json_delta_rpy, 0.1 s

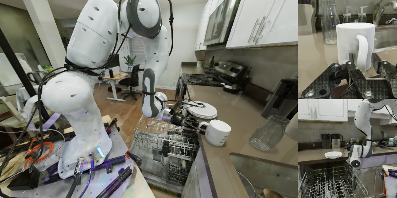R 470 -289 42, 33 -94 -2, -94 -33 -2, 38. Camera 27 -416 404, 52 72 -45, 81 -59 0

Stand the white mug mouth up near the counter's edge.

{"arm": {"position": {"x": -0.5, "y": 0.9, "z": -0.1}, "grip": 0.00}}
